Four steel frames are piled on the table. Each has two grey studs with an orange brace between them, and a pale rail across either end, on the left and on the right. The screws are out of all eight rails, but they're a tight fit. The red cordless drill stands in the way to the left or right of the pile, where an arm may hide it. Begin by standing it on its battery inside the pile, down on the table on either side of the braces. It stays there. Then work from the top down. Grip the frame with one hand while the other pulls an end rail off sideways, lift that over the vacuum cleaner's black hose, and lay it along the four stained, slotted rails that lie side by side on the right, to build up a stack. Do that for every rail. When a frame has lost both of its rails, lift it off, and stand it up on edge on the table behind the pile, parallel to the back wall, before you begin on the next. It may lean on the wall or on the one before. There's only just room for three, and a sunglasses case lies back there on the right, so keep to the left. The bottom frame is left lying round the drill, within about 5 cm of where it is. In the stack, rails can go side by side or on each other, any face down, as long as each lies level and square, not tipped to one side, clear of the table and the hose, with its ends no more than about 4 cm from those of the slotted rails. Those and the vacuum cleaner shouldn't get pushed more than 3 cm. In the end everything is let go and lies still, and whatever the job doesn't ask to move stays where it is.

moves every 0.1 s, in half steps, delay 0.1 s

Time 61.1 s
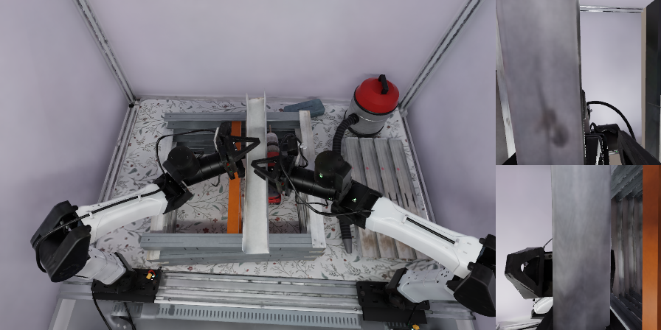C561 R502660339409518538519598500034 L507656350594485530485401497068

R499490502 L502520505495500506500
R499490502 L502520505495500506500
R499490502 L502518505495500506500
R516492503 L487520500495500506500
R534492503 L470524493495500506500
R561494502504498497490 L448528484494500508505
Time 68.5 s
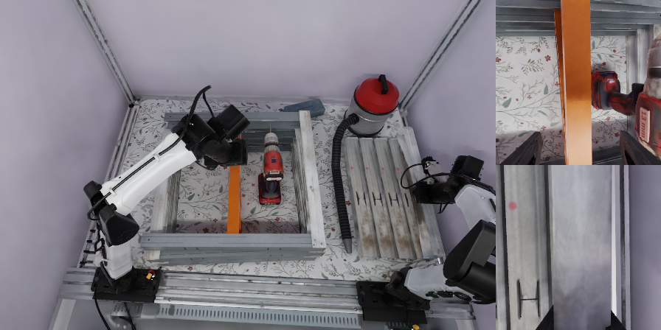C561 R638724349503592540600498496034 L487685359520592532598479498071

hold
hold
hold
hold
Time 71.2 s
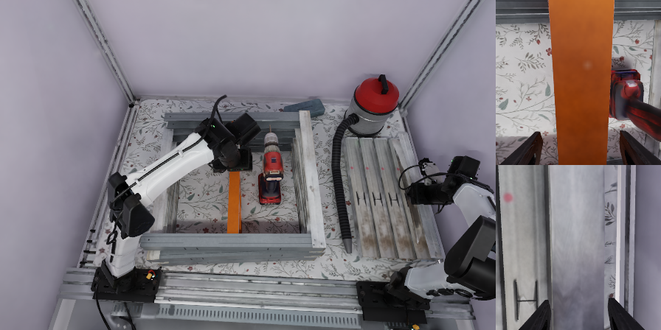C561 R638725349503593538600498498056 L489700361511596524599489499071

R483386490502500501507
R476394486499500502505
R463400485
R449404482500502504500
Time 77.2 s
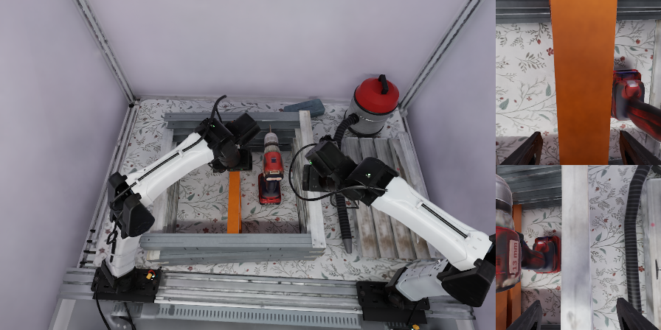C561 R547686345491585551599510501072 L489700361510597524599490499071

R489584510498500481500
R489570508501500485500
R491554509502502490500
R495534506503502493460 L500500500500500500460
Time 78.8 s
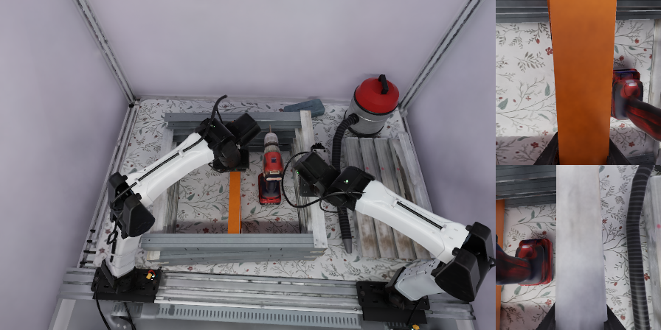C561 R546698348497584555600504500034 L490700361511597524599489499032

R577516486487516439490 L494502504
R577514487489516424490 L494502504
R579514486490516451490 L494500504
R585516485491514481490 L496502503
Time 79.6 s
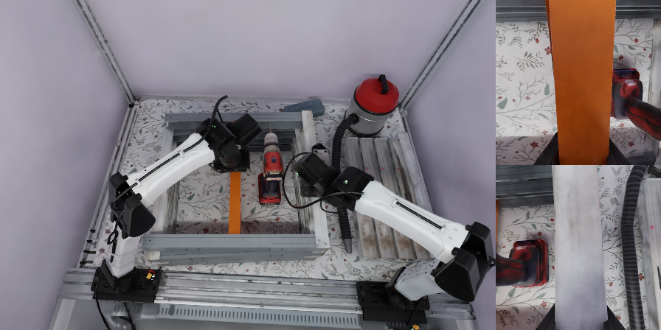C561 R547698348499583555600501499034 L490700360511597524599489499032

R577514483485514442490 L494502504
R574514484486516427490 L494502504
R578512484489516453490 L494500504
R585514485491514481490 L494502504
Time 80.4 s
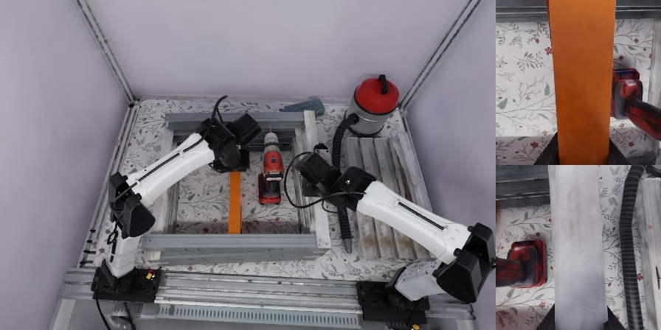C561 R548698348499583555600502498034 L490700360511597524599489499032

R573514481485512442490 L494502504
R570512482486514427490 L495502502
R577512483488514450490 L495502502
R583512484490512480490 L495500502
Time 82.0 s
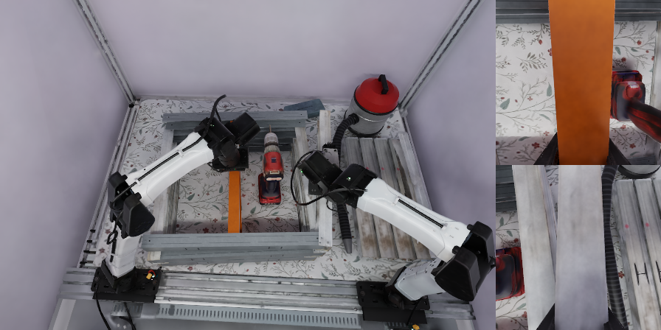C561 R556699349511583555599494489034 L489700361510597524599490500032

R552496474485490508490
R545496475486488502490
R535494477489484495490 L504502497
R530494479490482489490 L502502496
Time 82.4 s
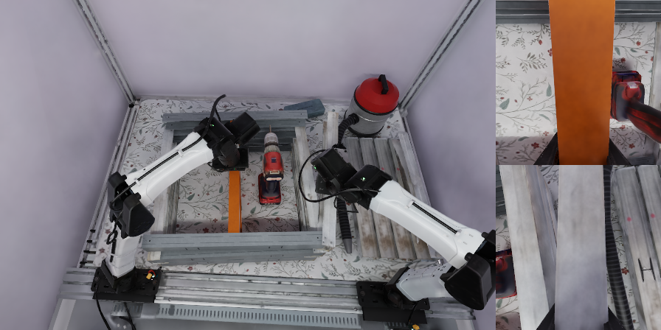C561 R559699348504585552599504485034 L489700361510596524599490500032

R528494478493482488490 L502502496
R528492478493482488490 L504502497
R528492478493482488490 L502502496
R528492478491482487490 L502502496
R528492478491482487490 L502502496
R541500475490490489490 L502498496
R553506472489496490490 L502492496
R556506471489496490490 L504492497
R547506471489492473490 L504492497
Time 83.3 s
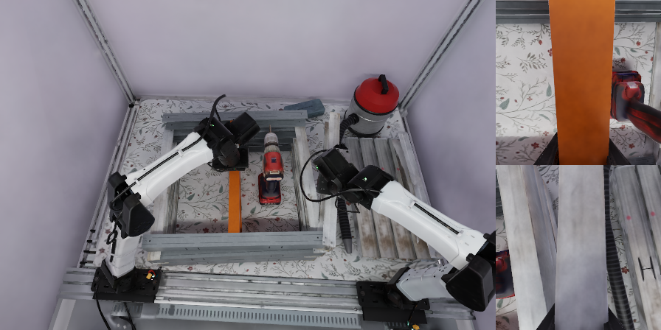C561 R560700348504585552598506483034 L489700361510596524599489501032

R535502472489488453490 L504492497
R528500473490484438490 L502492496
R527500475489484424490 L504492497
R525502479490486456490 L504492497
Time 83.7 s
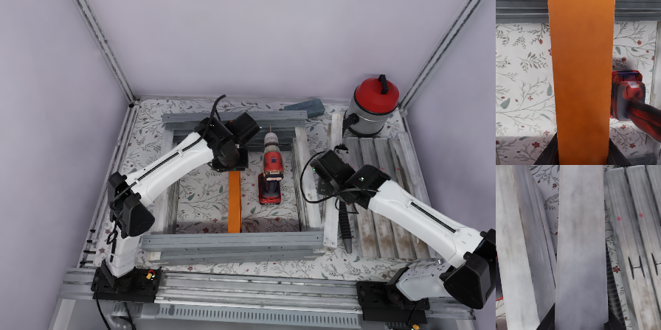C561 R561699348513584552599495484034 L488700361510597524600490500032

R532504480488488488490 L504492500
R533506478488488516490 L506492501
R529506476488484530490 L506492501
R519502478489482508490 L504492500
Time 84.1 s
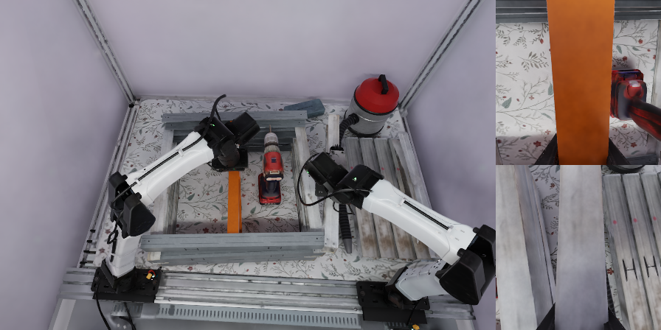C561 R563701346516585551599490487034 L488700361508597523600491499032

R492486494498484490490 L508490502504498495490
R476480504503486470490 L510488502505498494490
R477478507503488455490 L510488502505498494490
R491476509506490478490 L510488502505498494490
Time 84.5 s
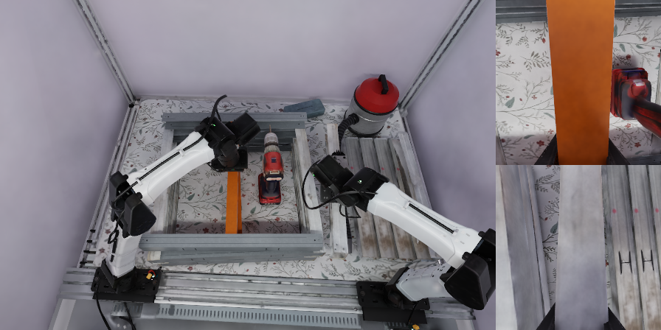C561 R563703344517587547599484494034 L487701361507597523600493499032

R509472509507494508490 L510488502505498494490
R517462506508496530490 L510490502503498493490
R514458504508496544490 L509490504504498495490
R498458504507494541490 L509490504504498495490
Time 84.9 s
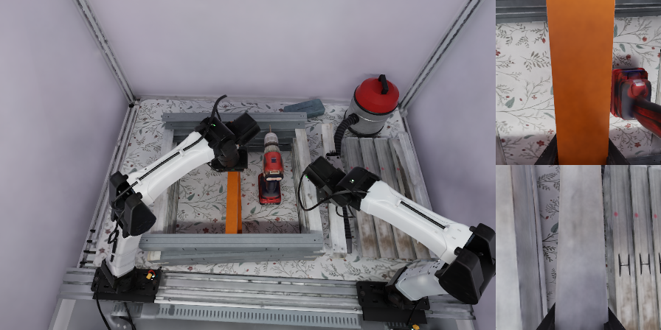C561 R563703344517587547598483496034 L487701361507597523600493499032

R487468505505492531490 L507490503503498495490
R482480505504490520490 L507490503503498495490
R487488505503492512490 L507490503503498495490
R494486504502494510490 L507490503503498495490
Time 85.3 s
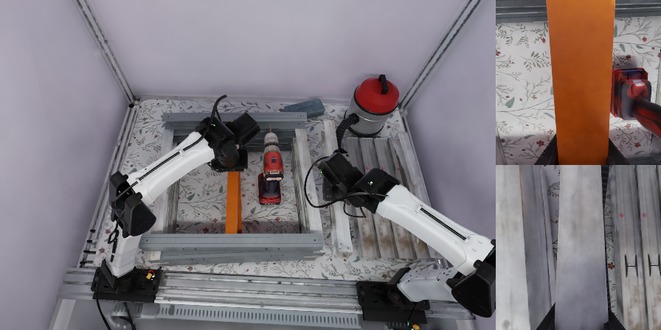C561 R563700344506587549600495497034 L488700361507597523600493499032

R496484505503496508490 L507490503503498495490
R496482505505496509490 L507490503503498495490
R496482505506498507490 L507490503503498495490
R496486503505498504490 L507492503503498495490
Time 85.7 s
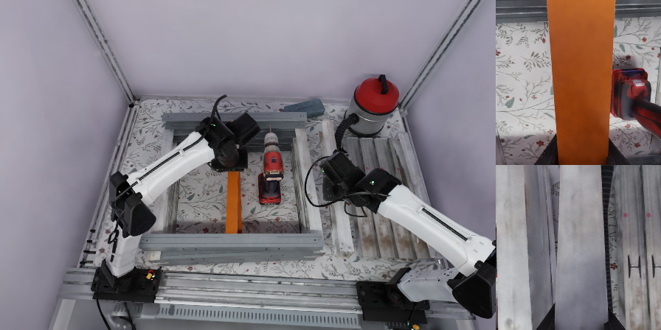C561 R563700344503587549600498499034 L488700361507597523600493499032

R499494502 L505492503
L505492503
L505494503
L505496503
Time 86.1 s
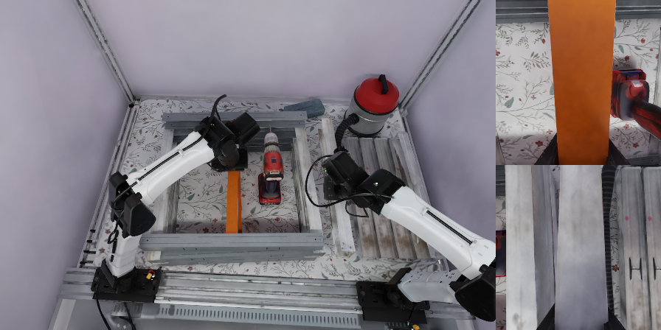C561 R562698344501587550600499499034 L488700361508597523600492500032

L504496502
L504498502
L504498502
hold
hold
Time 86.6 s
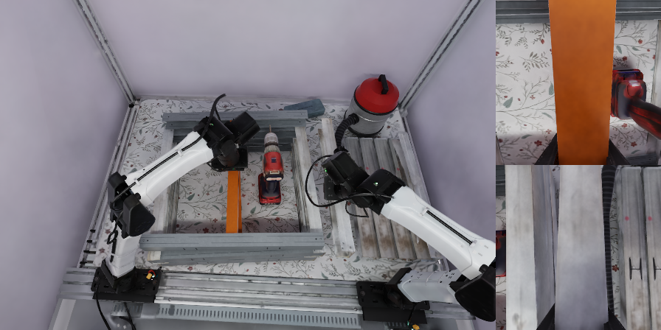C561 R562698344501587550600499499034 L488699361509597524600491500031

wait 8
R504492502 L499484506504504497490
R506482501 L497468512508508493490
R513472501501500498490 L491440520516514490490
R515462501504500497490 L483414527521520488490
R513466500 L477418529522520491490
R526458497504498495490 L458408529529516498490
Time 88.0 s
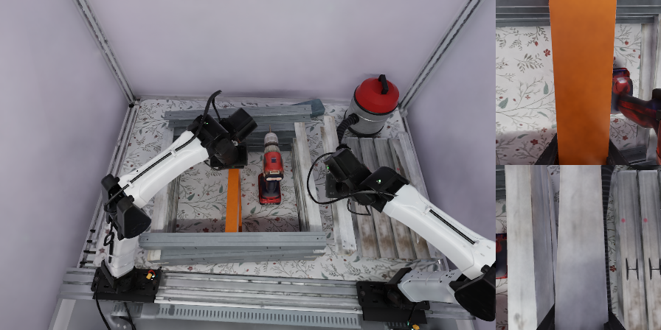C561 R563696345501586550600499498034 L489693361517595526599483497031

R541444497505498494490 L442408524533512505490
R552440498507498494490 L433406515537510511490
R556438498509496495490 L422408510537504515490
R552446493508496497490 L414422504532500522490
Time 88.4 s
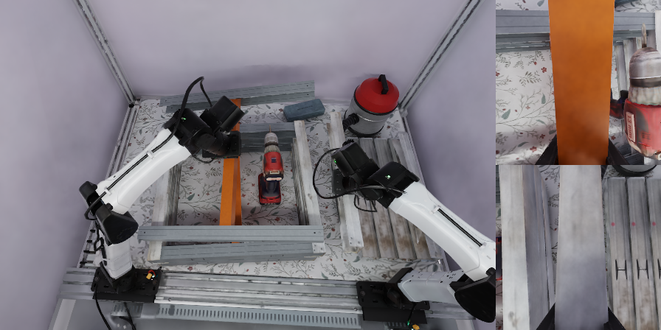C561 R568691346504586551600497497034 L487678363527588539596474492031

R550456493506494496490 L406436498527496528490
R549462494505494498490 L403448494522494533490
R547466493505492498490 L404454492521494534490
R547470493504492500490 L401446489522492533490
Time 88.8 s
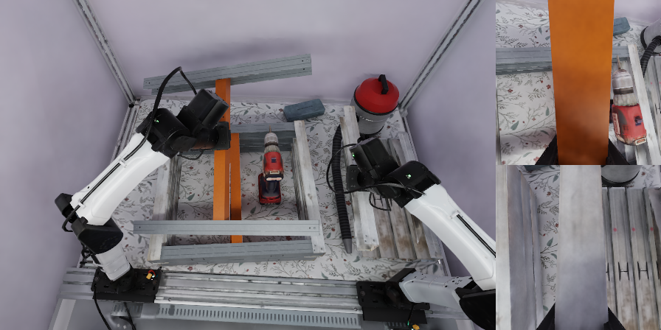C561 R577687347506585553600495496034 L482663364529579554595472490031

R545476493504490500490 L398436487524492533490
R544484492502490501490 L400434486524492533490
R544490492500490500490 L400432488527490532490
R544496490500490500490 L401436489526490534490
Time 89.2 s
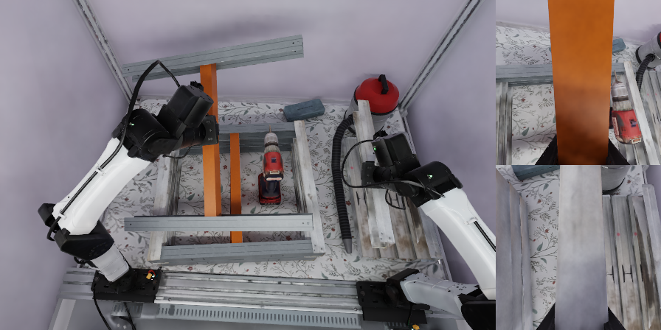C561 R586683347507583555600495495034 L475651363528571564596472490031

R542502491500490500490 L405446491523488535490
R542504491500488500490 L406442498525488536490
R540500495502488501490 L408442503527486537490
R537498497502488501490 L411446507527486537490
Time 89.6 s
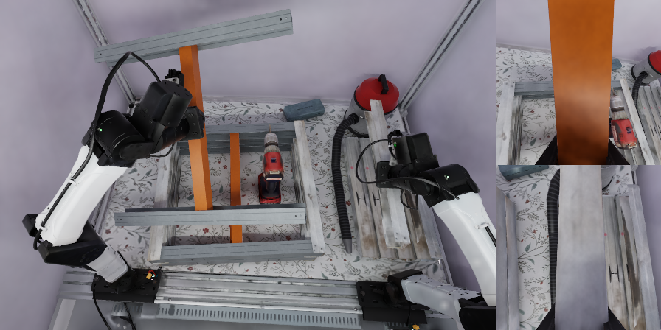C561 R595682347508584554600494494034 L468638362526561575596473490031

R536498499504488502490 L411442516529484536490
R537498502505486503490 L409440524534482536490
R532500502505486503490 L418442530533480533490
R538498504507486503490 L422438543538480531490
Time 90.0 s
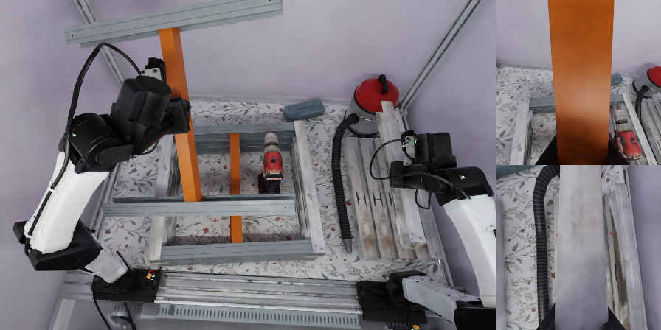C561 R604683347509584553600493494034 L461628362522551583597476490031

R542496509508486502490 L430438555539478529490
R545502508508486502490 L438444570542478529490
R544508510508486502490 L444450582544478529490
R534518512510484502490 L455460591542478529490
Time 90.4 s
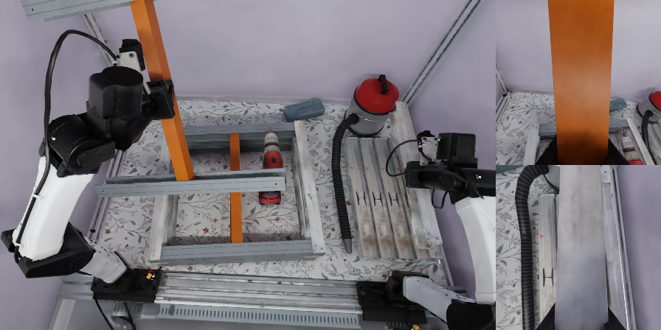C561 R614683347511584553599492492034 L454616367516533593597478491031

R529520514510484502490 L461462597543480527490
R517524515510484502490 L469462605544480523490
R510524516512484503490 L471466608545482521490
R500520518512484503490 L478470589540484519490
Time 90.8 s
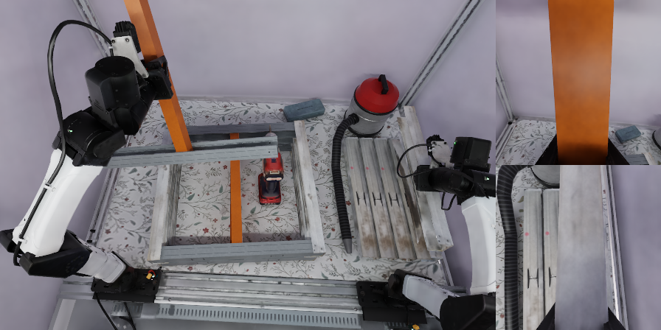C561 R622688346511585552599492493034 L450611380509515598598483493031

R497520516512486503490 L483480592538486518490
R494518517512488503490 L493494600535488519490
R494520517512488503490 L495512610533488520490
R495524515512490503490 L498538623527488524490
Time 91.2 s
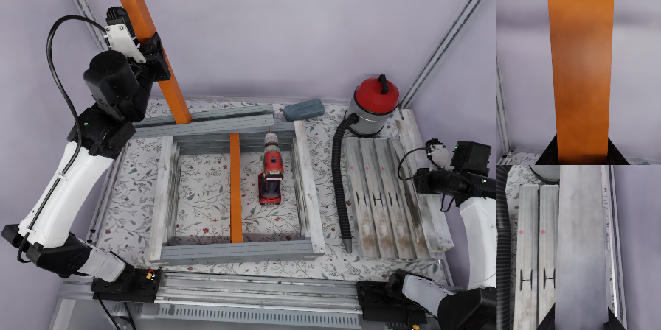C561 R624693347509585553600492495034 L447604390504493600598483495031

R493524514512490503490 L503560625522488524490
R493524514512490503490 L506566620519490525490
R491522515512490503490 L505572611515490525490
R489522515514492504490 L502574603513492524490
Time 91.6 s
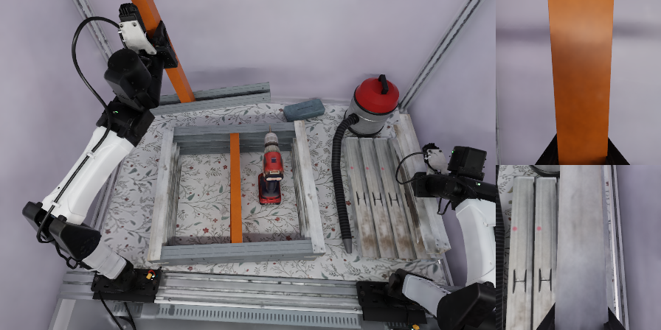C561 R625699347509585552600492496034 L447609405501481598599486496031

R489522515514492504490 L498574594513492524490
R487524514512492503490 L495580590509492522490
R489522515514492504490 L495590590507490523490
R488520516514492502490 L497596587504490524490
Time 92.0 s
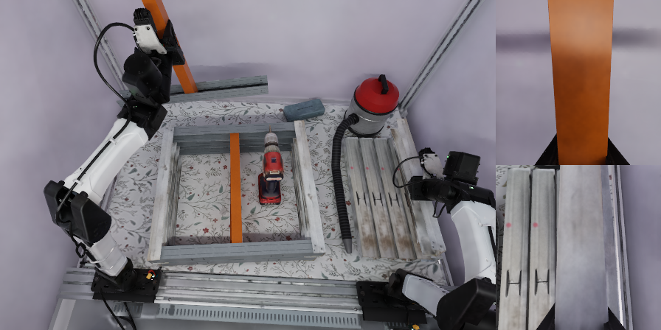C561 R625704347509585552600492496034 L447616416500473596599489496031

R488522516512492503490 L498604585501490525490
R486524516512492503490 L496612584500492524490
R488522516512492503490 L495610582498490523490
R486528516512492503490 L491614575498490523490
